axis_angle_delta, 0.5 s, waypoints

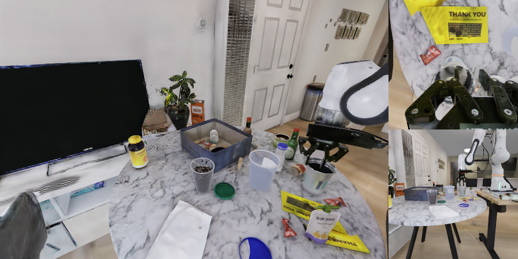R 370 -105 144, -1 0 -100, 98 22 -1, 42. Camera 334 529 529, 65 -61 -45, -70 -72 -3

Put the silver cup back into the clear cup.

position: -2.0 -3.5 0.2; rotation: -0.03 -0.94 -0.34 0.3; gripper: 4.1
